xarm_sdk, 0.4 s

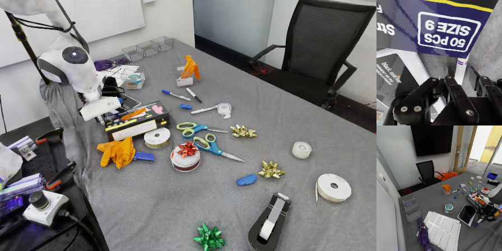R 359 113 17, 2 34 -94, -100 5 0, 30. Camera 283 -725 590, 39 64 -66, 82 -57 -7
arm.set_servo_cartesian([358.9, 112.6, 17.4, -179.8, 20.2, -93.0])
arm.set_gripper_position(287)

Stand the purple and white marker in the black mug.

arm.set_servo_cartesian([360.8, 112.3, 14.2, -179.6, 20.0, -92.9])
arm.set_gripper_position(292)
